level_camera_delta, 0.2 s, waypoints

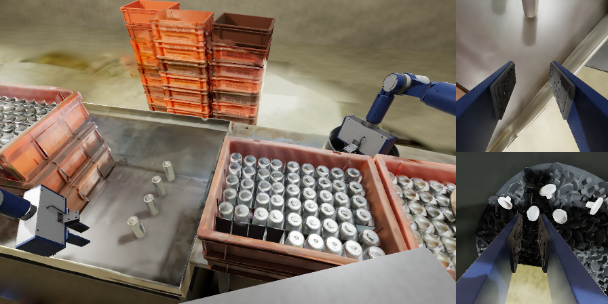R 423 587 494, -11 97 -21, -40 15 91, 16. L -420 624 270, 21 97 11, 45 1 -89, 37. Base. Head -12 46. Camera 721, 0 71 70, 100 -1 0

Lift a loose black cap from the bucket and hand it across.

R500500500500500500494 L500500500500500500499 B500500500
